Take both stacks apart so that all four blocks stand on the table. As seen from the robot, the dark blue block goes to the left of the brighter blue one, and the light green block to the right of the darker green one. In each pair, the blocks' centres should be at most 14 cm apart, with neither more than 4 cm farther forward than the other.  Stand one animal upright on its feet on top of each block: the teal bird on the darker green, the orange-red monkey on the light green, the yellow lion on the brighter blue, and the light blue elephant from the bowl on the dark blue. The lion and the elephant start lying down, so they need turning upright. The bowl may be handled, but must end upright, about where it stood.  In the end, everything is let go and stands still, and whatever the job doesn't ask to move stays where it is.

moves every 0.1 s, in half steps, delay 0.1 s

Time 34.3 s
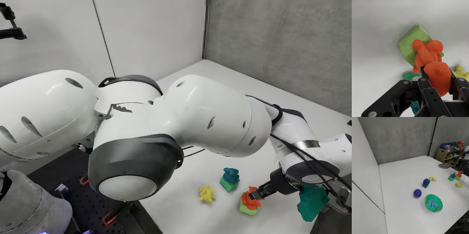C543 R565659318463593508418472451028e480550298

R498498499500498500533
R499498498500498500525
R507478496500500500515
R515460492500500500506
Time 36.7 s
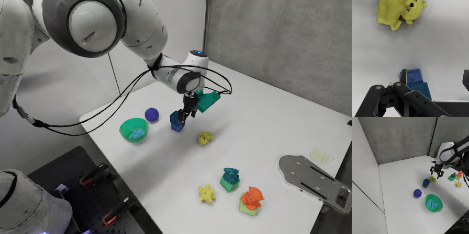C543 R505651411493600501436496423079e449515337

R435524594498496485500
R463536570500498487500
R492532541501500490500
R510522522500502492500
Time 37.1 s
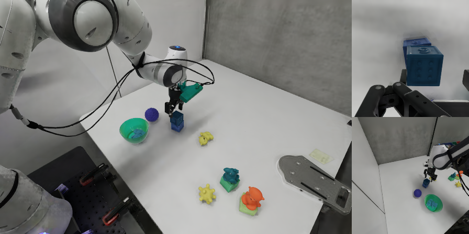C543 R494654422496600499438497421079e444517343

R519510512502502492500
R518500509502502492500
R512496510502502494500
R507496510502502494500
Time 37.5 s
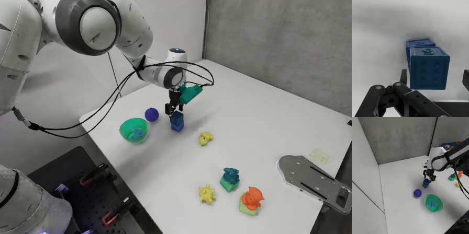C543 R495656423498600499438498422079e444519345

R504498509
R500500506
R496502505
R495502503
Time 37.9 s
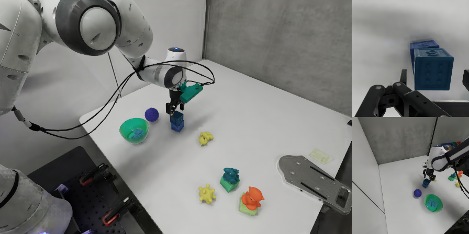C543 R496655424500600500437500422079e444519345

R496502501
hold
hold
hold
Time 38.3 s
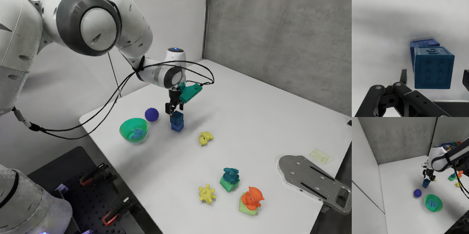C543 R496656424500600500437500422079e444520345

hold
R501512498
R501524498
R501532498
R502536499
R504532499
R506526502
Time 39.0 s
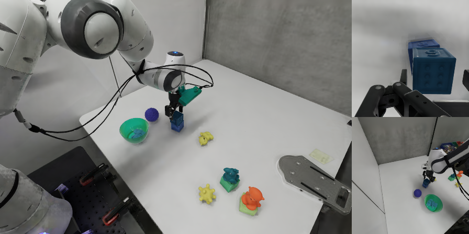C543 R495660424499600500437500422079e445522346

R508520502
R508516502
R508510502
R508504502
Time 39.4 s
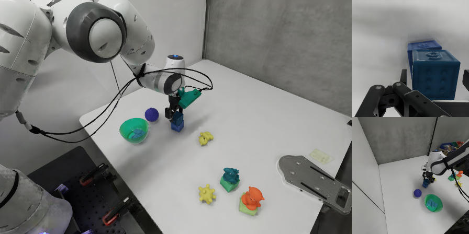C543 R495663424499600500437500422079e446524347

R508502500
R508500500
R506500500500502500460
R504500499498502499460
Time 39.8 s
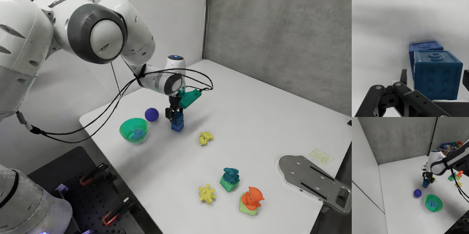C543 R495663424499600500437500422076e446524347

R502500499498502499460
R501500498498500499460
R499500498498500499460
R499500498498500499460
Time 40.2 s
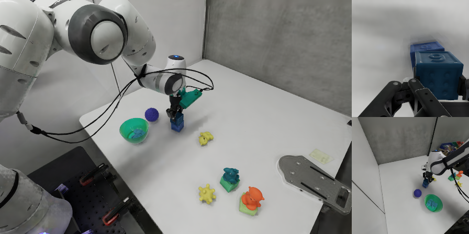C543 R496663425500600500437500423048e446525347

R499500498498500499460
R499500498498500499460
hold
hold
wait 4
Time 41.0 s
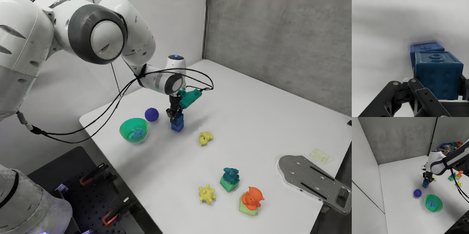C543 R496663425500600500436500423048e446525347

hold
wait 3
R499482498
R499464498
R494432505500498500490
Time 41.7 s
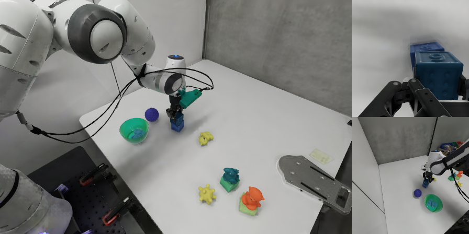C543 R496663424500600500436500423048e446524347

R490400512502496501490
R461410549502480501490
R432432584502466501490
R417490601501456502490
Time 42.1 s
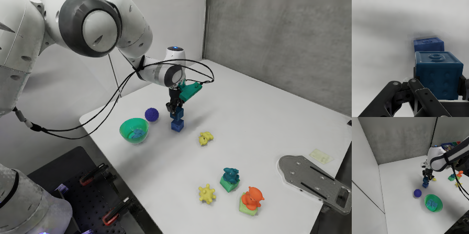C543 R495654428501600499439500421048e443521347

R417540605501452502490
R445578582501456502490
R474598559501460502490
R500594537503470503490
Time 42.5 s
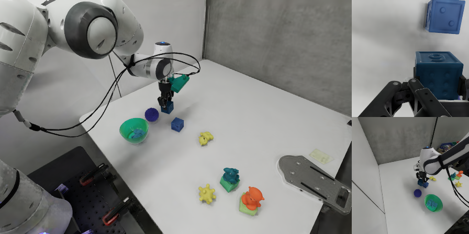C543 R482657440501600498457499410048e440526352

R511582528505478504490
R516560525508486502490
R514546525508490502490
R514532523508492500490
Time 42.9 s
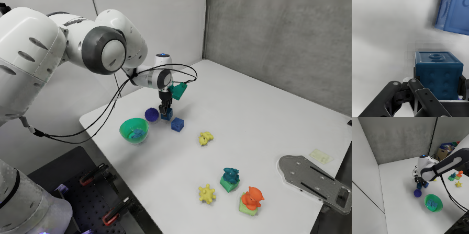C543 R481670441500600496465497406048e441536355

R513526520508494500490
R513520518508494500490
R512516516508494502490
R512508516508494502490
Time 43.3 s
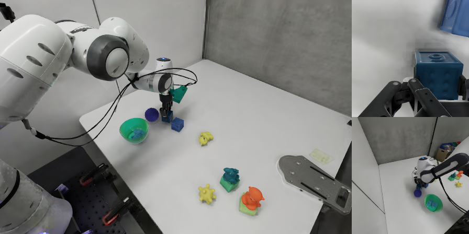C543 R482675442501600496466497406048e442540356

R512502516508496500490
R510498515508496500490
R510498515508496500490
R508498515508496500490
R508498515508496500490
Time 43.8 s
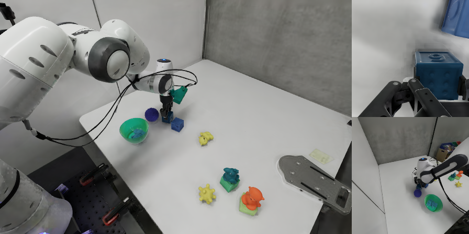C543 R482676442501600497466497406048e442541357

R507498512506496502490
R504498507505498504490
R498500506
R494500505
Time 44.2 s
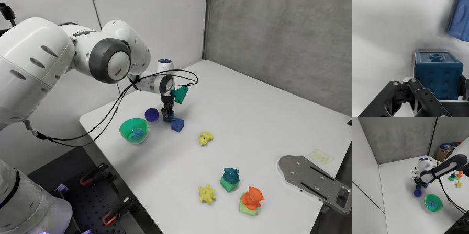C543 R484676443501600499468500405048e443542356

R493500502
R493500502
R496500501
hold
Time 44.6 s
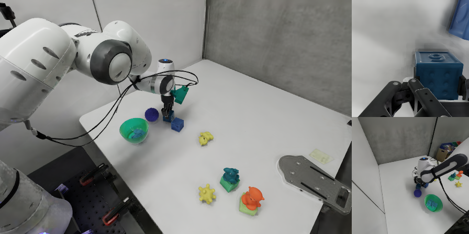C543 R483676444500600500468500405048e444542356

hold
hold
R500500500500500500531
R500498500500500500531
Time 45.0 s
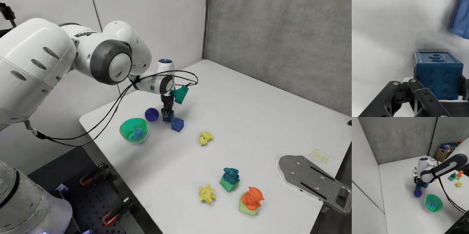C543 R483676444500600500468500405048e444542356

R500498500500500500531
R500498500500500500524
R500480500500500500515
R500460500500500500505
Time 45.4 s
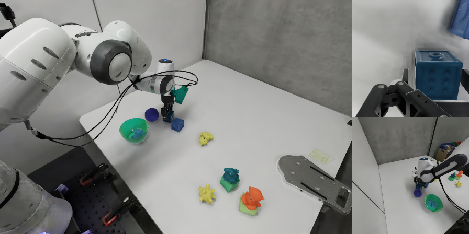C543 R483676444500600500468500405077e443542356

R497424497498504499500
R492392491496508501500
R473374469483536501500
R454366449475562501500
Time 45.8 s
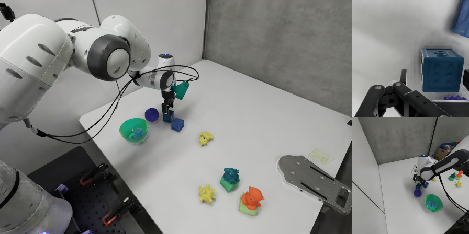C543 R484668446500600501466501406079e442538355

R429386427468582497468
R415406413463590491468
R404440399461594484471
R402462392460596480481
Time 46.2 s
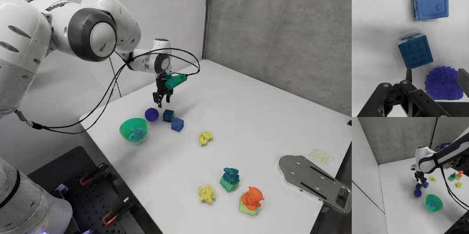C543 R474652440497599487430489429056e435526355

R404482387460598474491
R406492387460598472500
R410498388462596466500
R411498389463596464500
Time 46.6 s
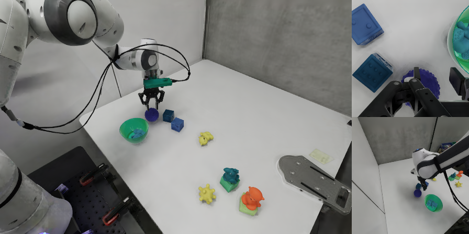C543 R459653427497595469405488471047e425521357

R413502389464590460500
R415502390466584461500
R435508402474560467500
R452512413482540476500
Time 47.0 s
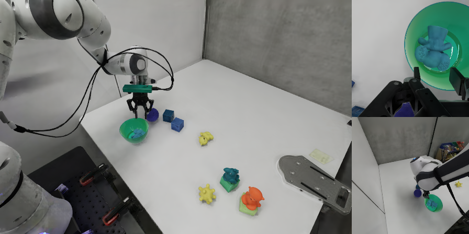C543 R447657416497590457400500507047e418520358

R475502435490524485500
R492492454495516490500
R502482471498512491500
R506478479498510491500
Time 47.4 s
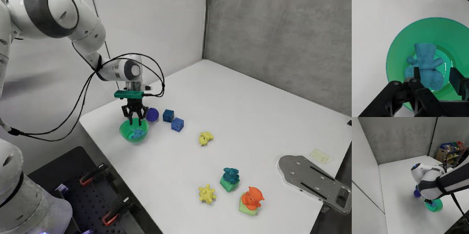C543 R442661409497587452402506517047e415520359

R503478482500508494500
R501478484500506494500
R500482485500504494500
R499488489
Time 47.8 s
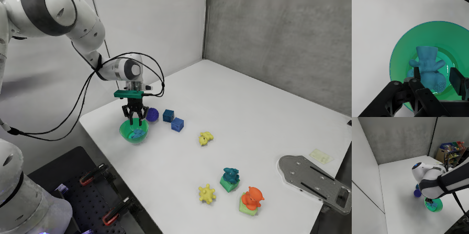C543 R443659408497587452402508520047e415518358

R498494493
hold
hold
R504504501
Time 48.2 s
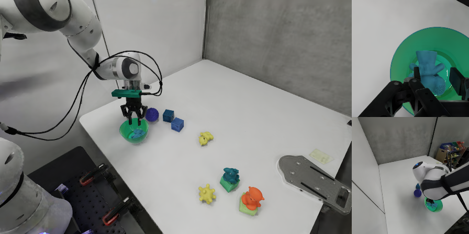C543 R442658407499588452403510521047e413516357

R505504504
R503504503
R503504505
R503504503
R503504503
R503504503
R503504503
R503504503
R503504503
R503504503
R503502503
R501502502
hold
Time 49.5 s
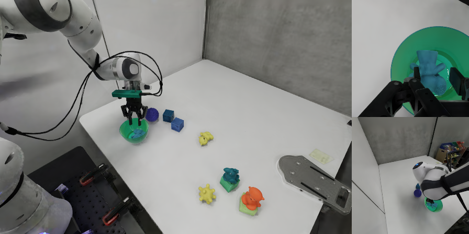C543 R442658407499588452403510521047e413516357

hold
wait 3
R500516492
R498536485
R498554477499502502500
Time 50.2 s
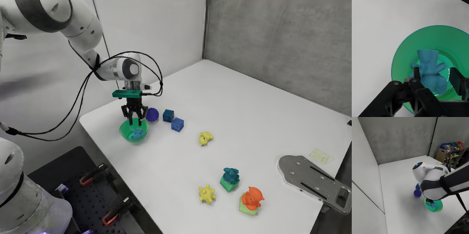C543 R443659407499587452403510520047e413517358

R496568470
R494566469
R492558471
R491544474
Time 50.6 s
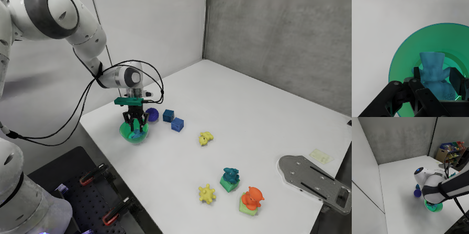C543 R443669403499587451403510520047e415522360

R490534478
R489524480
R490520483
R490516485
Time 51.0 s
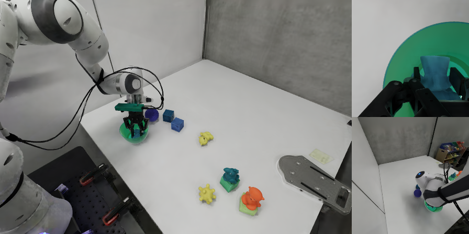C543 R443674400499587451403510520047e415524361

R491514487
R493510490
R492506491
R492504491
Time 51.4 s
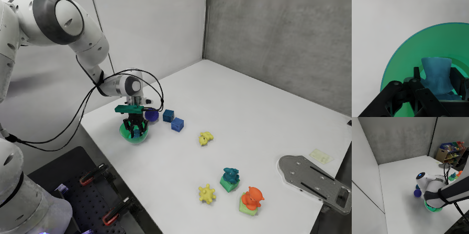C543 R443675400499587451403510520047e415525362

R492504491
R492504491
R492504491
R492502491
R493500494
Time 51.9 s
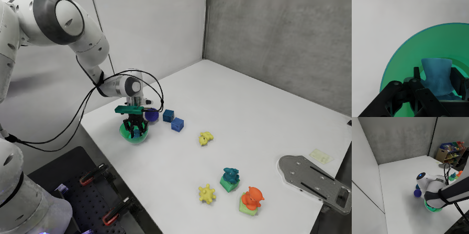C543 R443676399499587451403510520047e415525362

R495498496
R496496499
R496494501500502500460
R497492503500502500460
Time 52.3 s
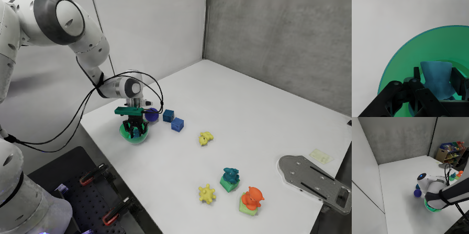C543 R442677398498587451403510521045e416525362

R497492503500502500460
R499492502500502500464
R500494500500502500464
R501494498498500499464
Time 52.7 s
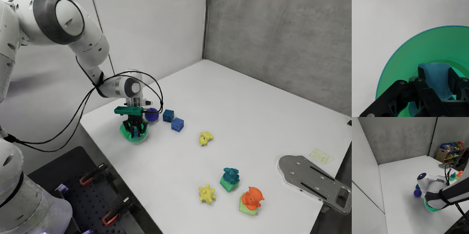C543 R442676399498588452403509521035e415525362

R501496498
hold
hold
hold
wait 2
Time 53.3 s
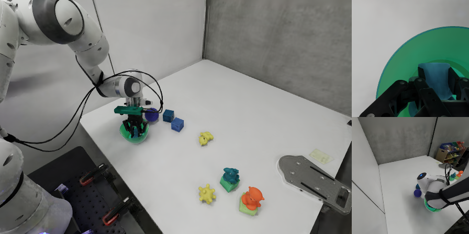C543 R442676399498587451403509521035e415524361

hold
hold
hold
R501480502
R501462502
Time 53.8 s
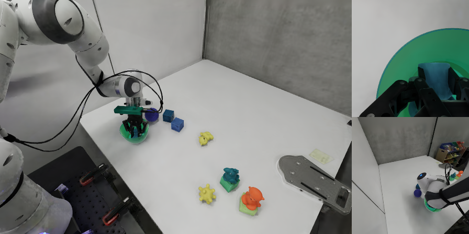C543 R442675398498587451403509521035e415524361

R503424503502500501490
R503394503
R507370506516488515490
R510356509529480529490
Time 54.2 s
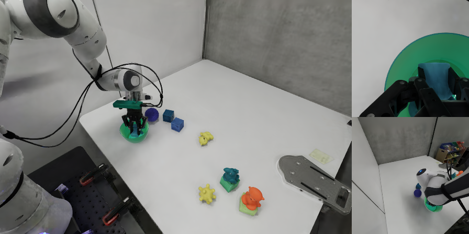C543 R442666401497587452403508521035e415518358

R514364517543470544490
R516376525553464553490
R526402545564460554490
R532426563567458551490
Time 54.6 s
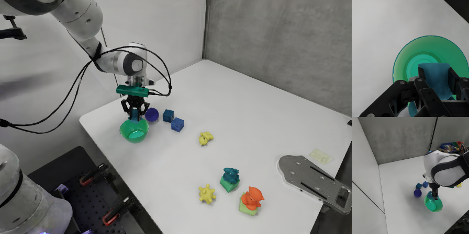C543 R444646405484593468401486507035e420504346

R539456580570458547490
R545480594573458544490
R555500604576458539490
R568512609579460535490
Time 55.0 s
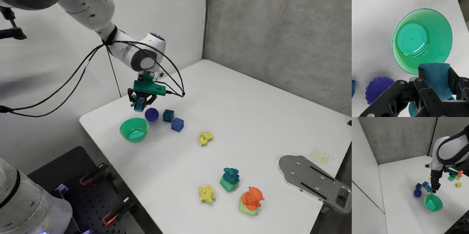C543 R449636415464593494409463479035e429500337

R583528609580462532490
R592540608583464530490
R598550601586468527490
R602556594588468528490
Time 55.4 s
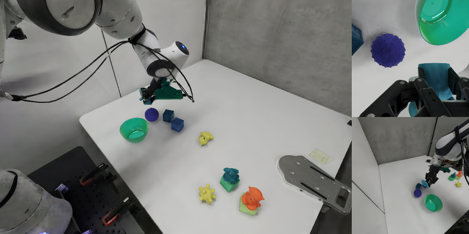C543 R460636427448583519423463448035e443508335

R600562585588472526490
R601566581591474522490
R592578577586482519490
R585588573580486517490
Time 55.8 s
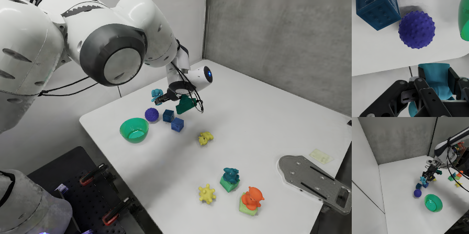C543 R472643435434564539437480425035e460527332

R568592561561492512490
R553592553545498509490
R538582542530502505490
R526570533520502502490
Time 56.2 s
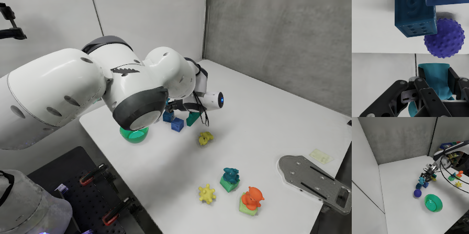C543 R480654441428547550442497419035e469549331

R521556523513502500490
R516550517509500498490
R513544514507500498490
R512542510506500495490
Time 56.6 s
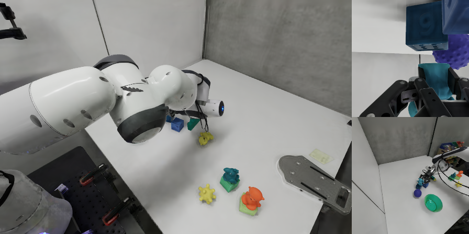C543 R481660443427543553441500419035e469559332

R510538507504500495490
R510532503
R508528502
R508526500
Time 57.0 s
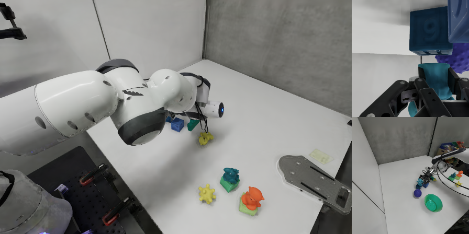C543 R482662444428543554441501420035e468562333

R508526500
R506526500
R506524500
R504520499
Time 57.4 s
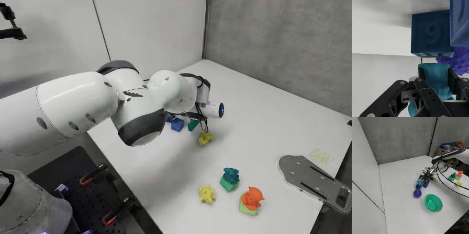C543 R482663444428543554441502419035e468563333

R504512501
R502504501
hold
R500496500
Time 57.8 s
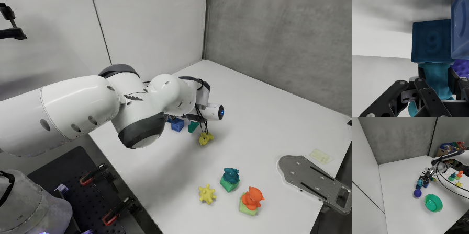C543 R483665444428544554441503419035e468566333

hold
hold
hold
hold
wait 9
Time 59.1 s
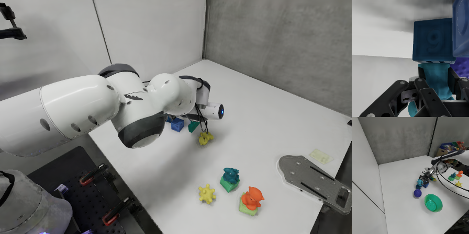C543 R483665444428544554441503419035e468565334

hold
hold
hold
hold
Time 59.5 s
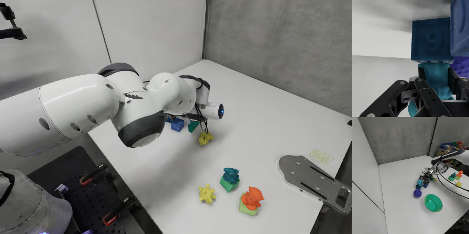C543 R482665444428544554441503419035e468565334

hold
R502500501502500501514
R502500501501500502508
R502498501501500502507
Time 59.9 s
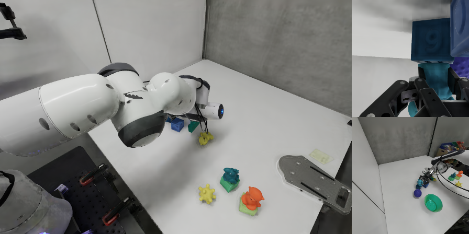C543 R482665444428544554441503419038e468565334

hold
R502498501501500502517
R502498501501500502517
R502498501501500502514
